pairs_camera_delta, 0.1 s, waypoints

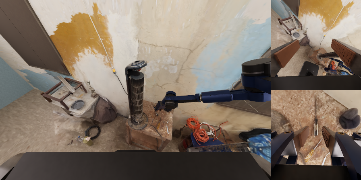R 222 196 898, -5 51 86, 98 -14 14, 33. L -487 -140 237, 7 -5 100, 83 -55 -9, 75. Base. Camera 858, 0 -71 -71

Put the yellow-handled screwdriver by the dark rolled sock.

R: position x=+2 y=+26 z=-13 rotation rx=-0.5 ry=+5.6 rz=+3.6 grip=+2 | L: position x=+0 y=+0 z=+0 rotation rx=-0.1 ry=+0.1 rz=-0.2 | base forward=+0 left=+0 turn_left=+0.0
